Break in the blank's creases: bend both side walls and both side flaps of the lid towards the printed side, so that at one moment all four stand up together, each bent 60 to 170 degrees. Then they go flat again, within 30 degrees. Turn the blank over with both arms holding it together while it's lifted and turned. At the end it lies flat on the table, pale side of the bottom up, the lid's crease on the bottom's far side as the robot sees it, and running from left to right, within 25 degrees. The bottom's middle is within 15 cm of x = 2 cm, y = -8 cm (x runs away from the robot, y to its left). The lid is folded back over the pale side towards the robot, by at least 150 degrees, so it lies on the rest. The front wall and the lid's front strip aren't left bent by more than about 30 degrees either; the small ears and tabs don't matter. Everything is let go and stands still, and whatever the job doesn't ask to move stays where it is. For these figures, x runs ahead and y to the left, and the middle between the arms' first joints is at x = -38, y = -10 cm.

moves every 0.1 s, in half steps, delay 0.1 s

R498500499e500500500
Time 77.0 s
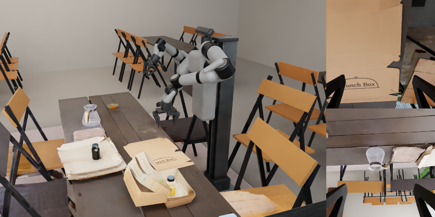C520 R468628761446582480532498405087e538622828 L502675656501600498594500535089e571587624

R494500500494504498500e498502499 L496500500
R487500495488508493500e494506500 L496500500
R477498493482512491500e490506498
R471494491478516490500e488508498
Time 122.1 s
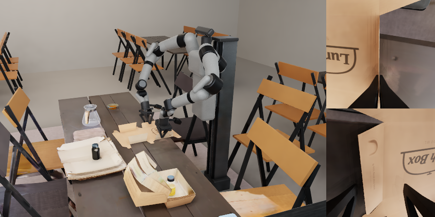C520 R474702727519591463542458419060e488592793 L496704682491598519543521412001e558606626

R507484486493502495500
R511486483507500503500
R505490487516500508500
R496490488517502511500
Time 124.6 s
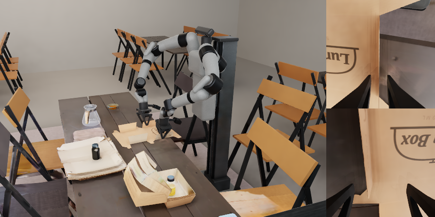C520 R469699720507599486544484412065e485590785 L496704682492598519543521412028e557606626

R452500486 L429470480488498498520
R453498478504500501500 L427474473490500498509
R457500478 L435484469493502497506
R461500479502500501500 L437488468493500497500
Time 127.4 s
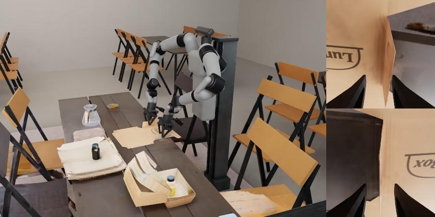C520 R474702727482596479545489411036e491591798 L496702683472596500544513411034e561606626

R514500503493500502500 L516500502
R514500503 L513500499499498502500
R511500504 L512502496
R510500502 L512502496
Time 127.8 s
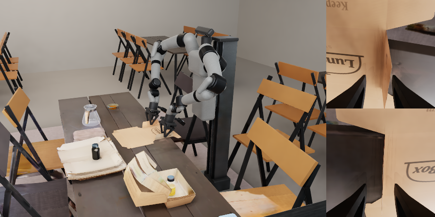C520 R476702728481596477545487412036e492590800 L499703684471596500544513411034e562606626

R510500502 L513500500
R512500502 L513502500499498502500
R507500498 L508502495
R503500497 L505502493
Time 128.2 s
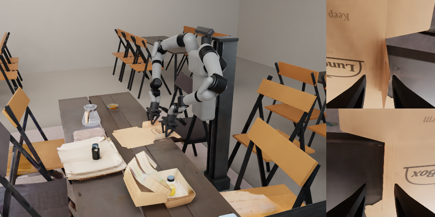C520 R478702729482595477545487412036e493590801 L501703685470595500544514411034e563606626

L500498494
L500498496
L500498496
L500500494
L500500494
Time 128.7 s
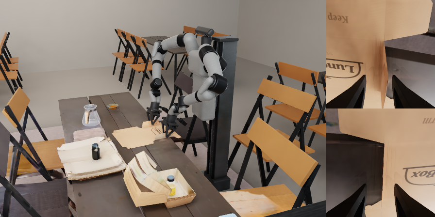C520 R478702729481595476545487412036e493590801 L501703685470595500544514412034e563606626

hold
hold
hold
hold
R503500499498500499479 L500500496500500500480
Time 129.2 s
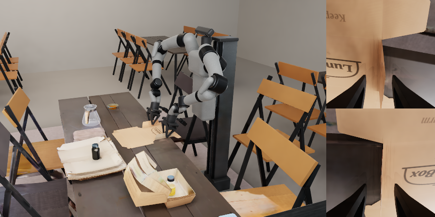C520 R478702729481595476545486412036e493590801 L501703684470595500545514412034e564605626

R503500497498502499479 L496500492500500500480
R503500499500502500474 L496500494500500500477
R502500501502500501485 L497500497500500500488
hold
